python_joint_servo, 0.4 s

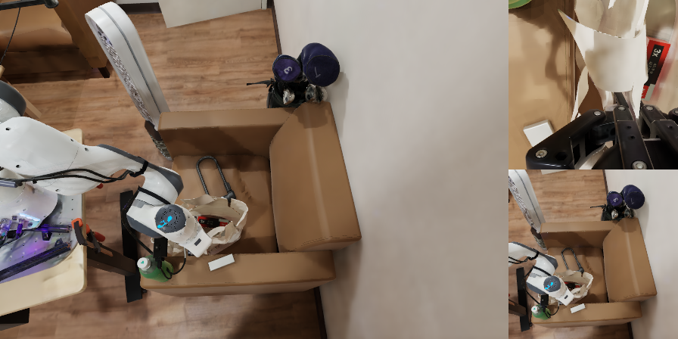R joints -27 38 -1 -115 11 152 -26, 518 -270 44, 2 9 -100, 21 97 9, 8. Camera 646 -557 1054, 13 44 -89, 96 -28 0
arm.servo_j([-0.474, 0.658, -0.022, -2.012, 0.199, 2.644, -0.456])
arm.gripper.move(0.008)

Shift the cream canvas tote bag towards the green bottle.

arm.servo_j([-0.473, 0.653, -0.024, -2.021, 0.198, 2.644, -0.454])
arm.gripper.move(0.000)
